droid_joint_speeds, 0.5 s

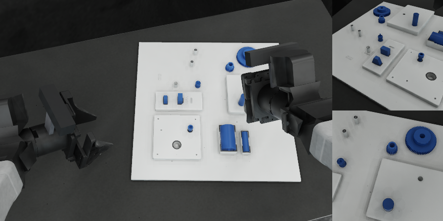R joints -2 99 71 -20 0 0, 434 -265 97, 66 -2 -75, -3 -100 0, 36. L joints -6 120 87 -18 58 46, 471 76 90, 25 -88 -41, -96 -28 1, 73. Camera 169 6 763, 42 -11 -90, -27 -96 -1

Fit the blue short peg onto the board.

[0.00, 0.31, 0.18, 0.13, 0.02, 0.01, 0.52, 0.00, 0.00, 0.00, 0.00, 0.00, 0.00, 0.01]
